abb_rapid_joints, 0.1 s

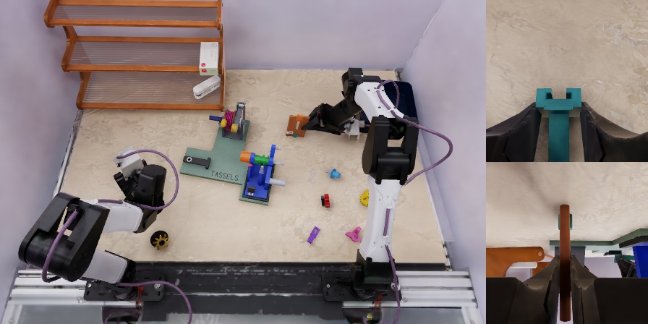R joints -1 136 113 -64 -30 95, 475 -199 57, 4 49 -87, -100 9 1, 9. L joints -20 83 16 29 -50 -30, 297 322 36, 73 54 -41, 59 -81 -3, 40. Camera -154 12 966, 48 -1 -88, 0 -100 1
T_ROB_R: MoveAbsJ [-1.4,136.5,113.0,-64.0,-29.6,94.7], vmax, fine, tool0;
T_ROB_R: g_MoveTo 9.3;
T_ROB_L: MoveAbsJ [-20.2,82.8,15.6,28.9,-50.1,-29.6], vmax, fine, tool0;
T_ROB_L: g_MoveTo 39.9;

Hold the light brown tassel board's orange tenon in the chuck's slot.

T_ROB_R: MoveAbsJ [-1.3,135.4,116.6,-68.5,-29.6,94.7], vmax, fine, tool0;
T_ROB_R: g_MoveTo 0.0;
T_ROB_L: MoveAbsJ [-18.8,71.9,26.1,-3.1,-45.9,-38.4], vmax, fine, tool0;
T_ROB_L: g_MoveTo 0.0;
